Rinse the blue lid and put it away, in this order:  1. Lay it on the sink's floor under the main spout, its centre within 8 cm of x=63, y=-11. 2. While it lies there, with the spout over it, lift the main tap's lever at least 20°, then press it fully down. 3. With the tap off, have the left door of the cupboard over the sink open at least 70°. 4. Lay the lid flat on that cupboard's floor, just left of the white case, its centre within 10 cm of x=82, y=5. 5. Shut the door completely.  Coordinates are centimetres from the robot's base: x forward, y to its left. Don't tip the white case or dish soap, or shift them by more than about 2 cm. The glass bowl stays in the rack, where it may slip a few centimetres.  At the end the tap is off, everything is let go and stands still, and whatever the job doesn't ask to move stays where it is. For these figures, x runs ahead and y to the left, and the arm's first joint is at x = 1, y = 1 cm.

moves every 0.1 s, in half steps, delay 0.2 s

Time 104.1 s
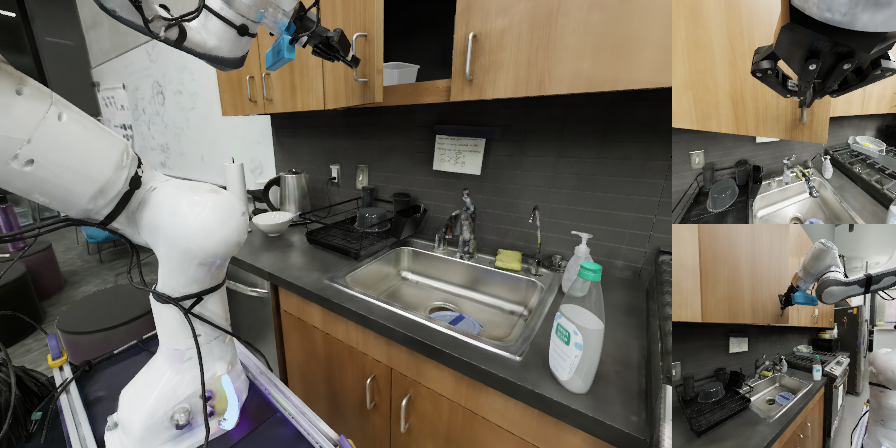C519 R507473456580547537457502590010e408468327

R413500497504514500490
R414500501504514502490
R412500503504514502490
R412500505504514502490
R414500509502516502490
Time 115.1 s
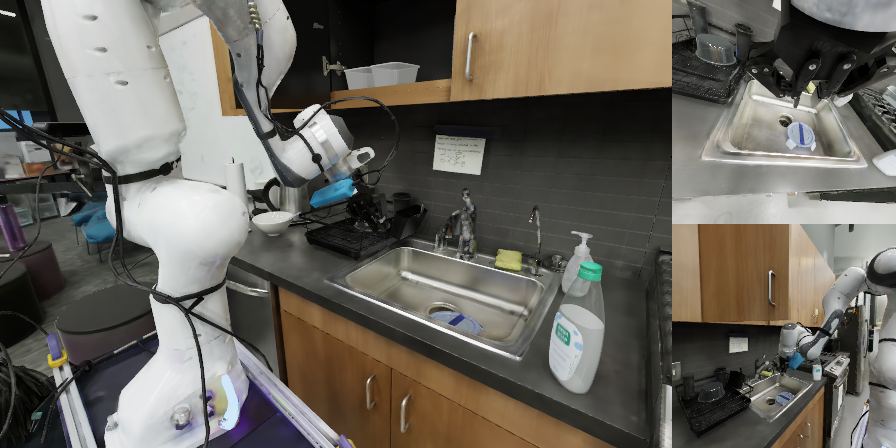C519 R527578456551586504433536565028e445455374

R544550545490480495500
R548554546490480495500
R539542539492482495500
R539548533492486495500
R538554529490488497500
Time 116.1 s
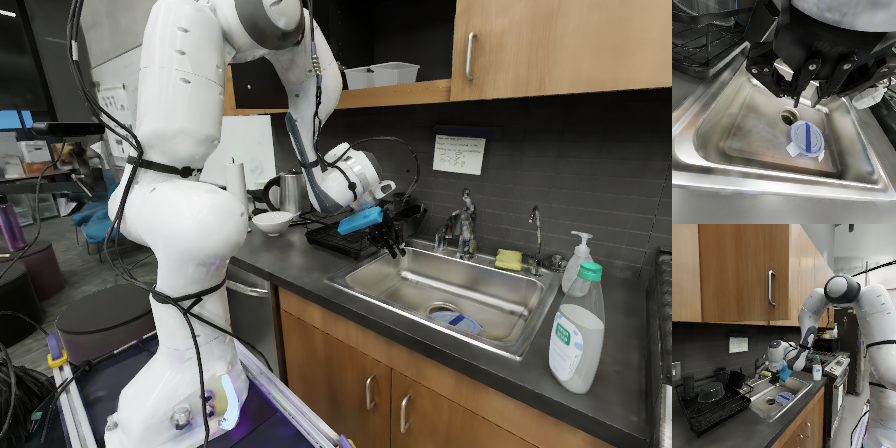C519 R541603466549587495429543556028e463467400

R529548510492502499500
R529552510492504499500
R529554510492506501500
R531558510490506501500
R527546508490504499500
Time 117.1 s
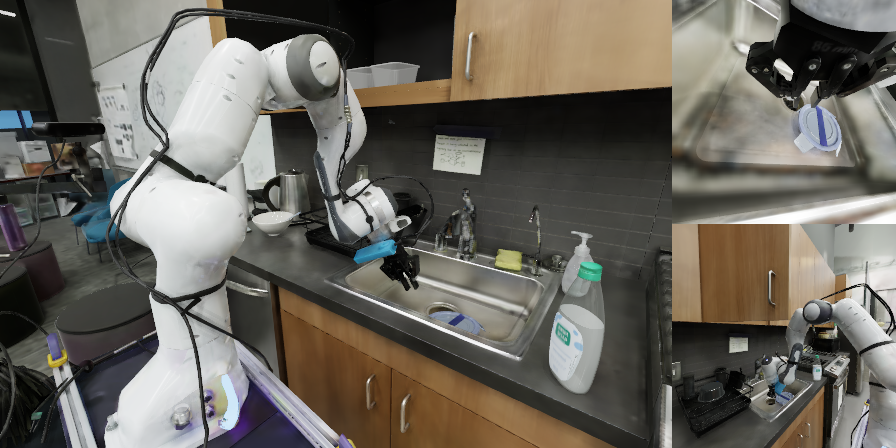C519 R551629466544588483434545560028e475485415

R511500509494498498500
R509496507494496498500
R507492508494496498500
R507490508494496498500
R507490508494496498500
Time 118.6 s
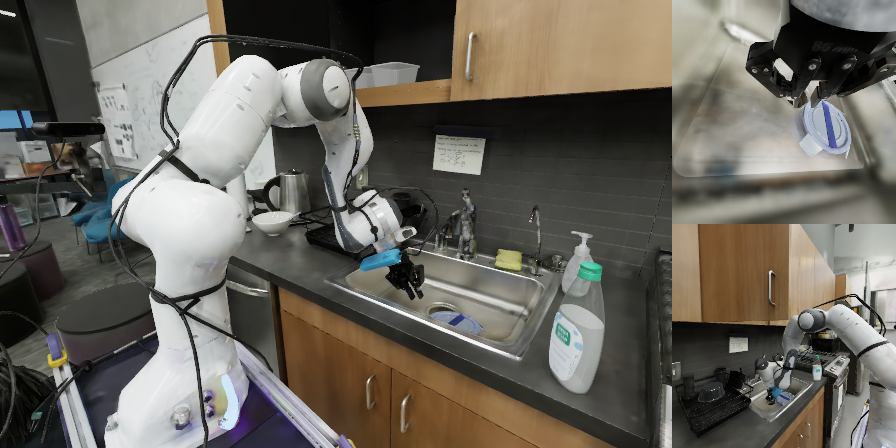C519 R554633468544588479435547560028e479491419

R491494493
R493500491
R495502492
R500502494
hold
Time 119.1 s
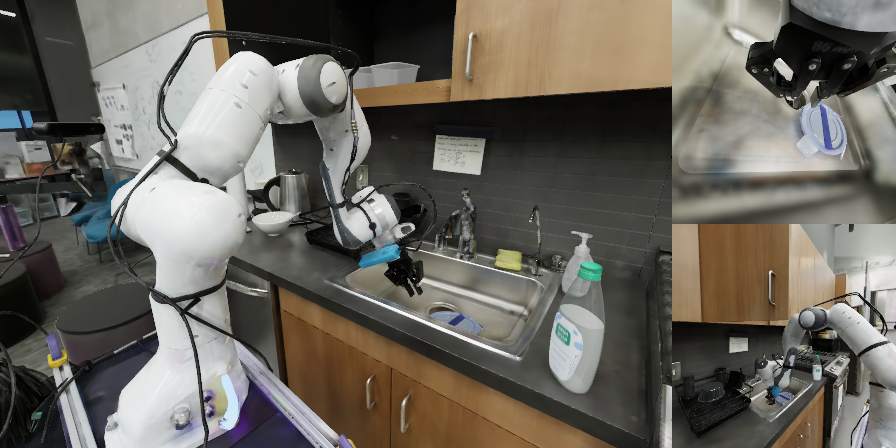C519 R553632467544587479434547559028e478490418

R504500500
R504500502
R502500504
R502500504
R502500504
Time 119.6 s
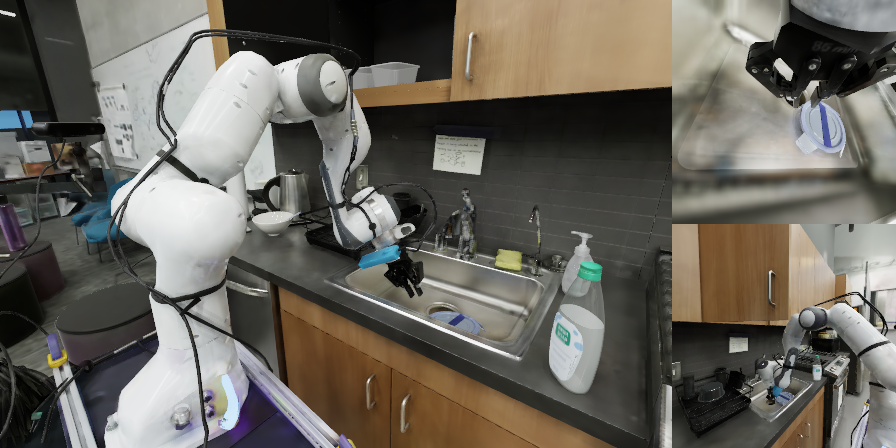C519 R553632467544587478434548559028e478490418

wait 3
R510530497498504506472
R517558489497508512472
R517560491495508512475
R523576490493506515485
R525586492491506515500
R527582492491506511500
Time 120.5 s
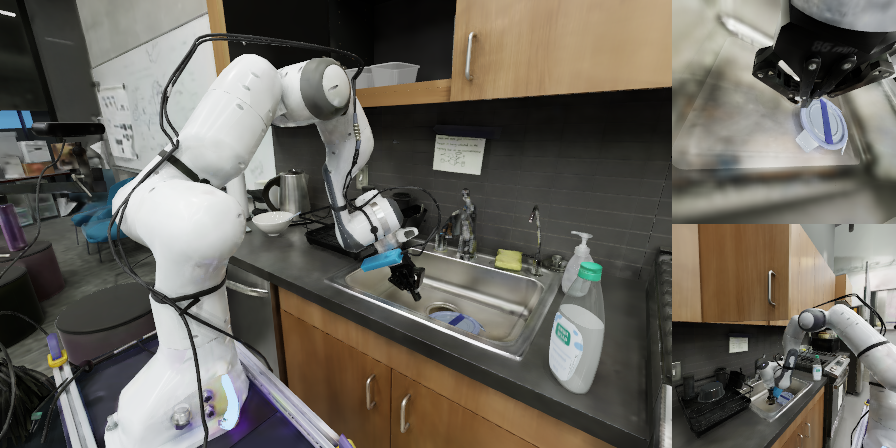C519 R555638464540588476434546560000e480494419

R527578492490504505500
R533558487490504501500
R539540481490502497500
R554524468487502491500
R565516457483500487500
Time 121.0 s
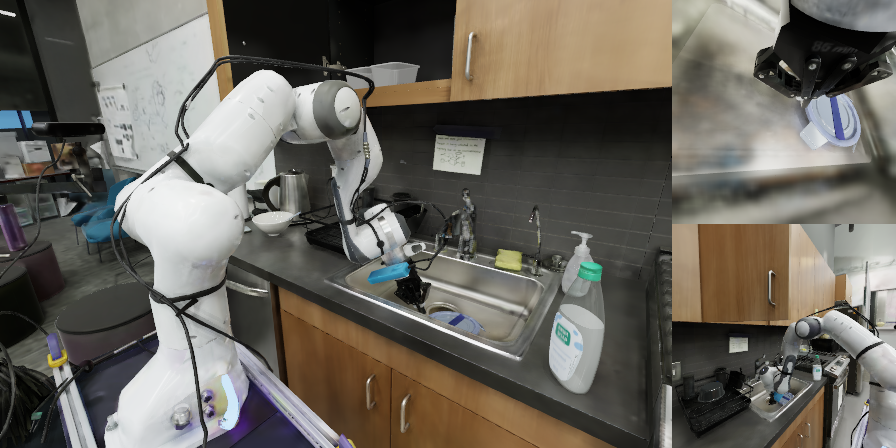C519 R559647461538588472435547559000e484501421

R572514450481500483500
R572514448478500480500
R570518448480502479500
R566520451480502479500
R551520466485502483500
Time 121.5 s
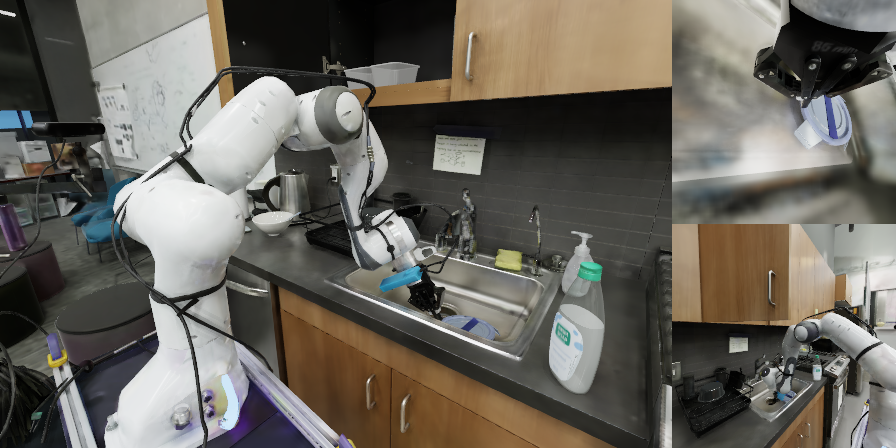C519 R570646451545582464439558554000e485504422

R546520472487502485500
R542518477489500487500
R538518477489500487500
R534518477489502489500
R531520482491502491500
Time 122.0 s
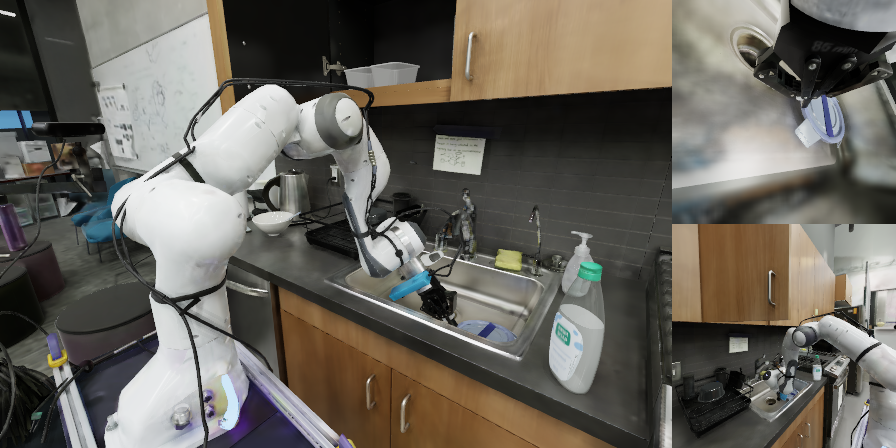C519 R577646445551575459444566550000e486508424

R527520486493502492500
R523520488494502494500
R523520486494502494500
R523520486496502494500
R521522486496500494500
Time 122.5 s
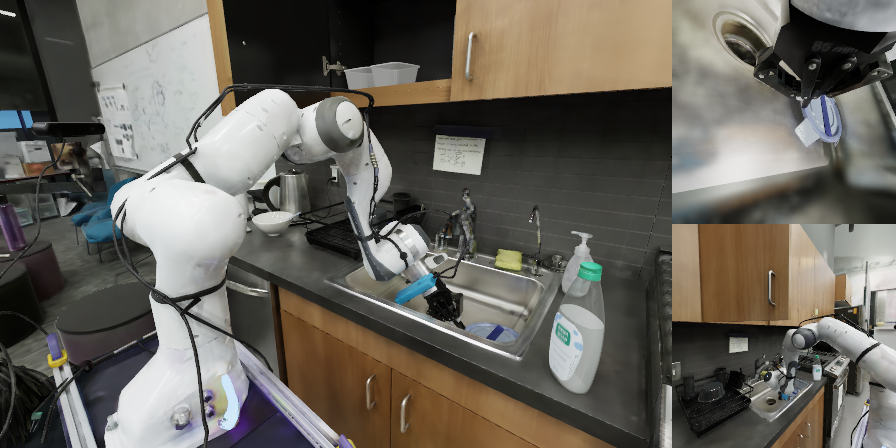C519 R581646442553573457446569549000e486510424

R517522491
R517522491
R517522489
R517522489
R517522489
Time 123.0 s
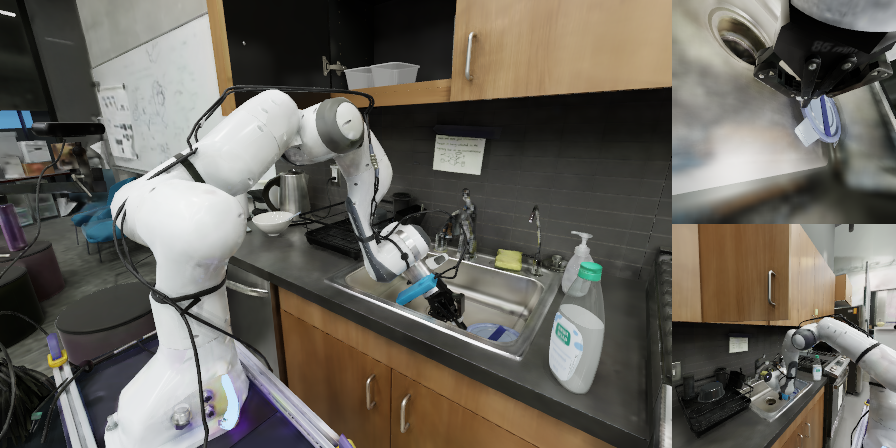C519 R581646442554572457446569548000e486510424

R515520489
R515520489
R515520489
R515520489
R515520489
R515520489
R515520489
R515520489
R505510508500502500500
R496500522502502504500
R494500525
R484506529502502506500
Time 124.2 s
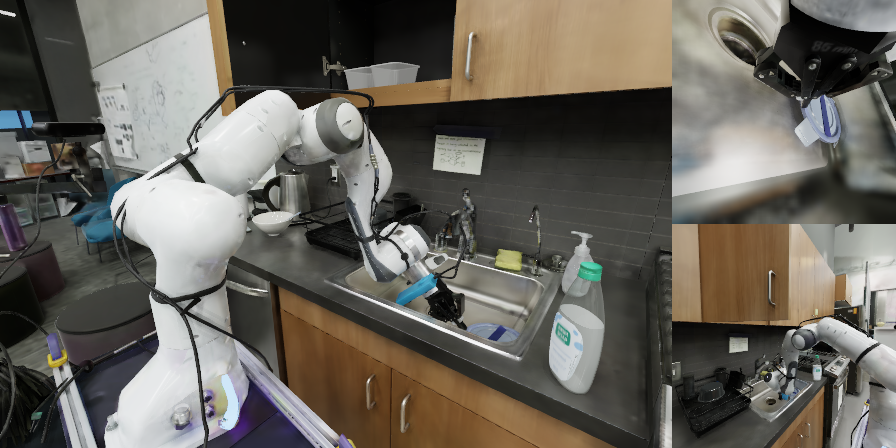C519 R582646443555572457447569548000e486510424

R476514532500504506500
R480522522498504504500
R487526511
R496526500
R504524494498504500500
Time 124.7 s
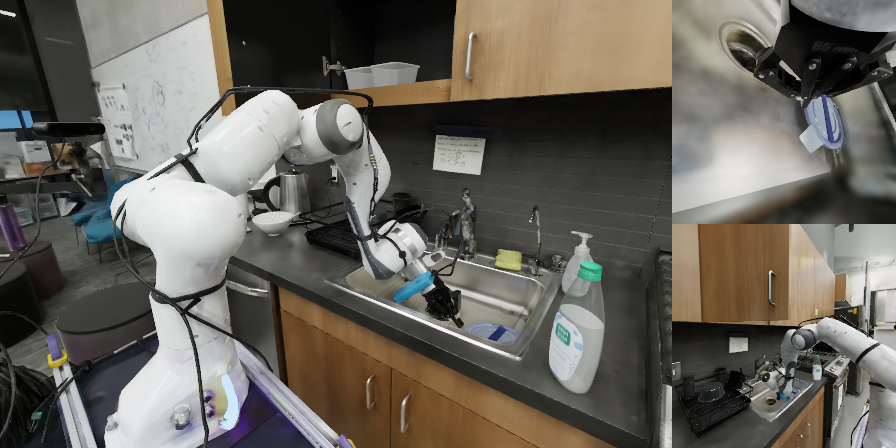C519 R580647446555572458446569548000e486511425

R509518491
R513514489498506498500
R515512489
R515512491498504498500
R511512493
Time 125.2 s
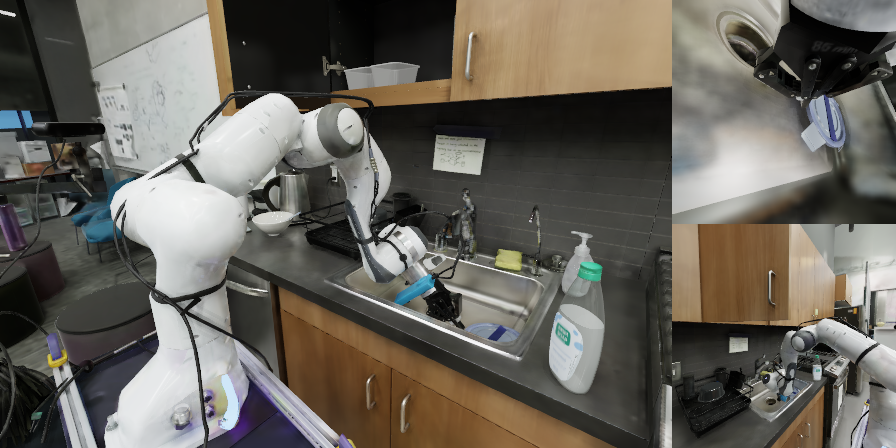C519 R582648444555571457447570547000e486512425

R508512493
R508512493
R508510493
R508510493
R508510493
R508508493
R506506494
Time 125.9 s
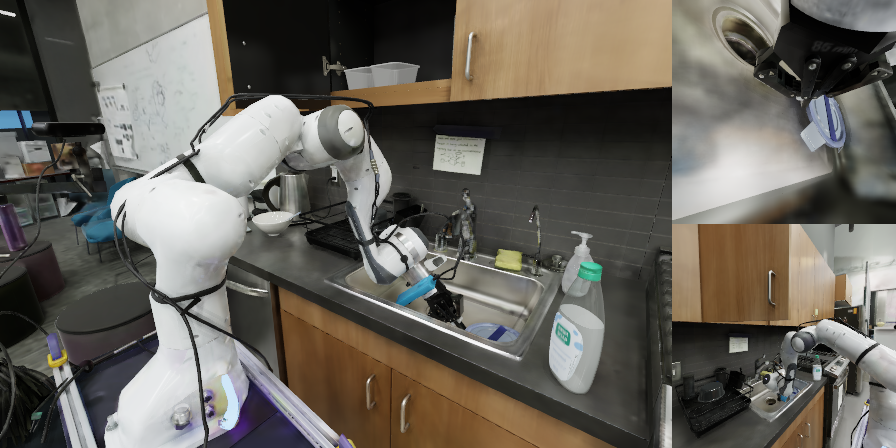C519 R582649444556571457447570547000e486514425

R505504492
R503502492
R503502492
R501500492
R501500492
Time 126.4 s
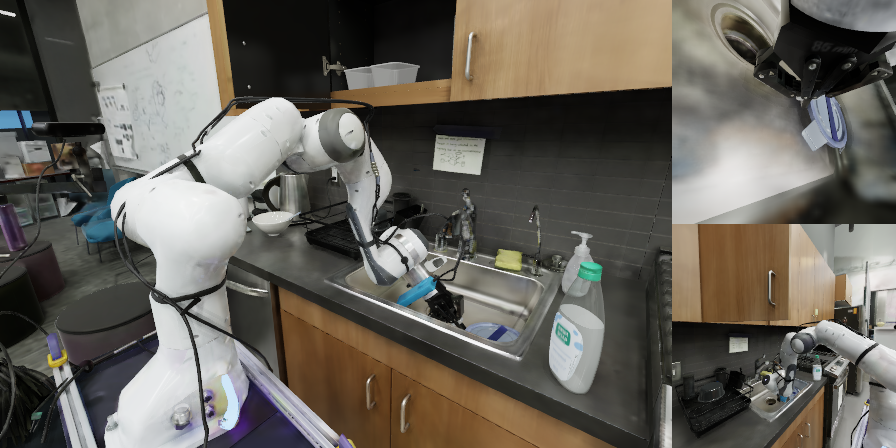C519 R583650445556571456447571547000e487515425

R501500492
R501500492
R501498492
R501498492
R501498492
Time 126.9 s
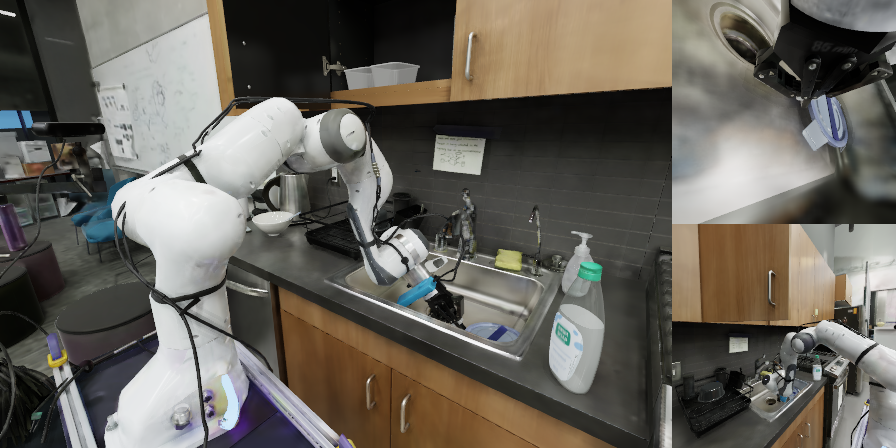C519 R583650444555571456448570548000e487515425

R501498492
R498488498496502498530
R494476504492502495530
R498464500485502487527
R501458490480502481517
R508450479476502476508
R518442474472500470500
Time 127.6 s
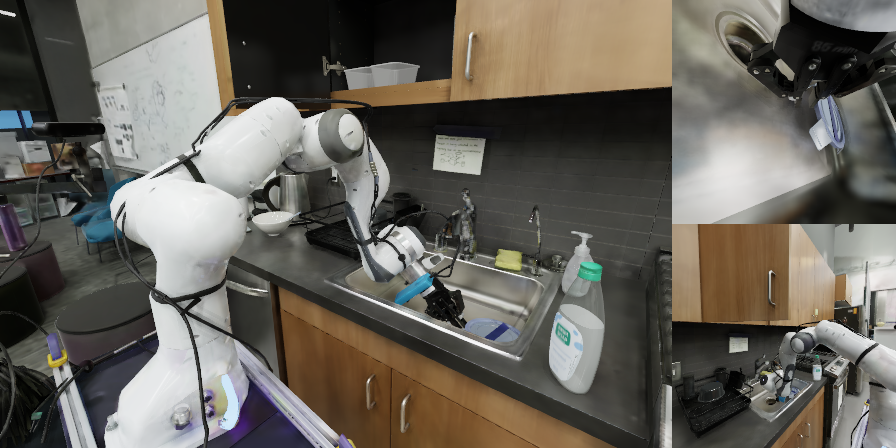C519 R581647447557567453450574545030e485515427

R526436474471498466500
R532434471471496466500
R536438471471496468500
R538444469473494468500
R534456473476494472500
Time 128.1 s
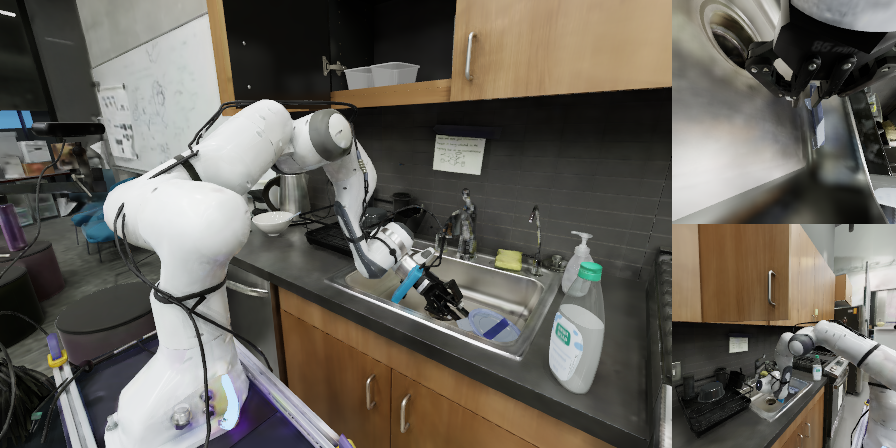C519 R584636443566547441466588532030e479516432

R530468476480494475500
R521482484485494483500
R515492491489494489500
R510500497496494494500
R504506502498494496500
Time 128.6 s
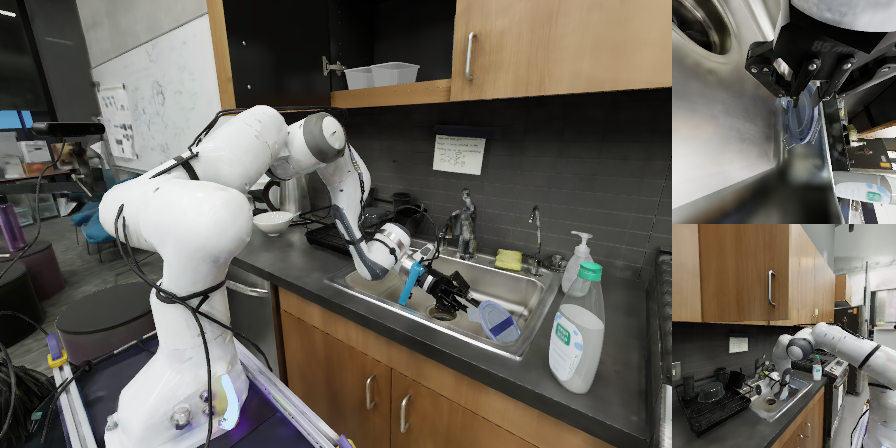C519 R588628439571531437477595521031e476518434

R500510504500494498500
R498514506500494500500
R497516508500494500500
R497516508500494500500
R495516508502494500500
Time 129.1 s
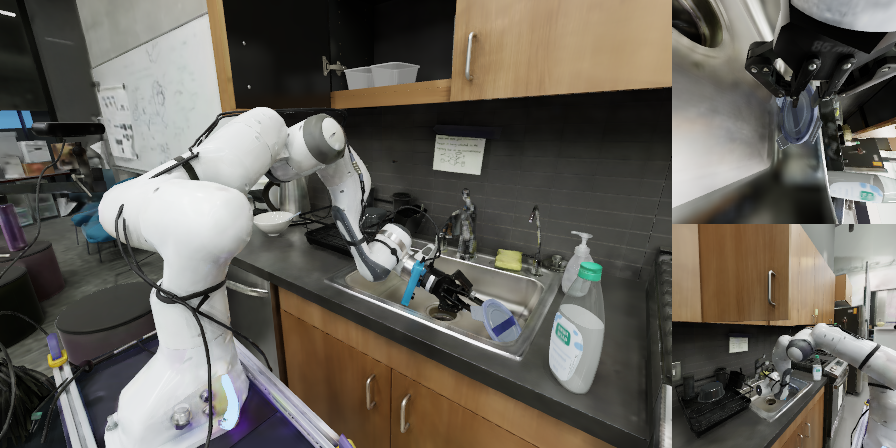C519 R589627438571530436478596520031e476519434

R496514506
R496512504
R498510504
R500508502
R500508502
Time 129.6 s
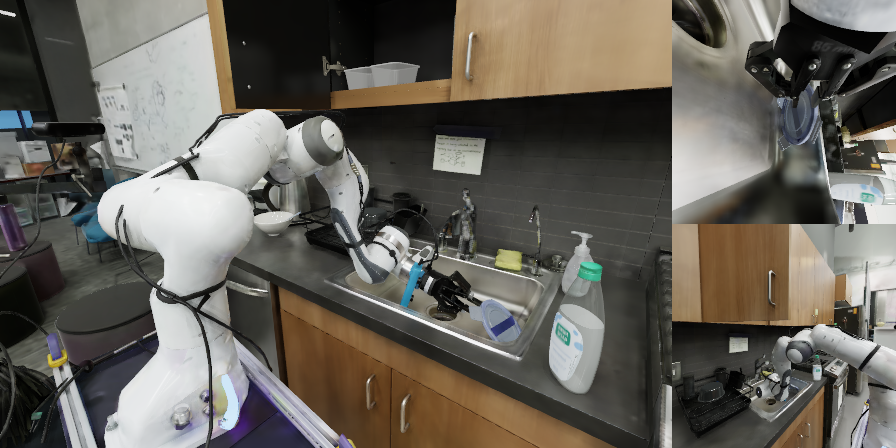C519 R588628439573528437479596519031e475520435

R500508502
R500508502
R500508502
R500508502
R500508500
R500508500
R500508500
R500508500
R511488493502498504532
R525470486502498504532
R523470486502498504529
R514472495502498504519
R504488502509494509509
